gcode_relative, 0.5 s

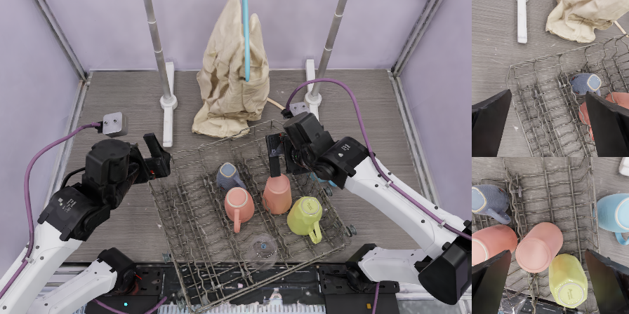R 255 -128 205, 61 22 -76, 25 -97 -8, 89. L 233 212 274, 88 -12 -46, 0 -96 27, 89. Camera -167 -4 977, 49 1 -87, -1 -100 -2

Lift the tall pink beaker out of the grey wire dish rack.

T1 G91 G1 X-15.8 Y19.5 Z-19.7 A-8.1 B9.3 C6.7 S89.0
